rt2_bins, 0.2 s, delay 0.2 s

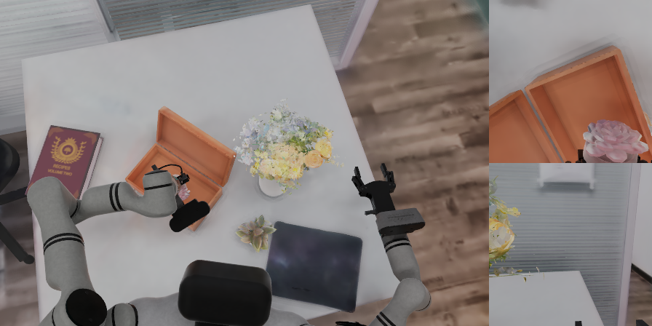R 426 -335 211, 94 23 -25, 24 -97 2, 64. L 360 172 121, 32 9 -94, -60 79 -13, 51. Camera 32 -36 1234, 35 2 -94, 11 -99 2

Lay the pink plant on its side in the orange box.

0 128 128 128 128 128 128 0 136 135 117 147 119 118 216
